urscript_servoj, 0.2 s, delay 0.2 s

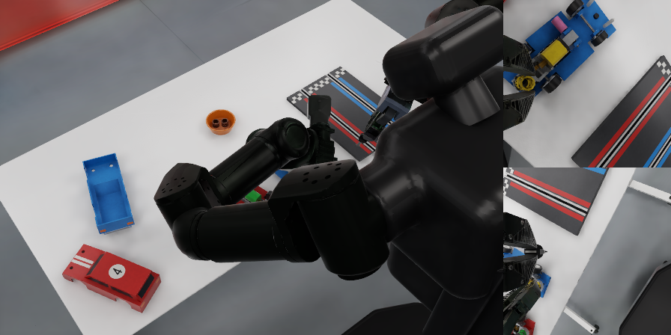R joints -104 -70 122 -138 58 -36 48, 312 -174 142, 29 17 -94, -51 86 0, 7. L joints -57 28 -86 -108 102 41 60, 360 -59 42, 37 -29 -88, -64 -77 -2, 20. Camera -280 566 1170, 51 -36 -78, -59 -81 -1
servoj([-1.8211, -1.2227, 2.1265, -2.4145, 1.0055, -0.6341, 0.8465]) # right
rq_move(237) # right
servoj([-0.9893, 0.4851, -1.5062, -1.8901, 1.7837, 0.7227, 1.0418]) # left
rq_move(202) # left

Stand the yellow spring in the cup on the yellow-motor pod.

rq_move(255) # right
servoj([-0.9870, 0.4890, -1.5028, -1.8948, 1.7885, 0.7184, 1.0513]) # left
rq_move(175) # left
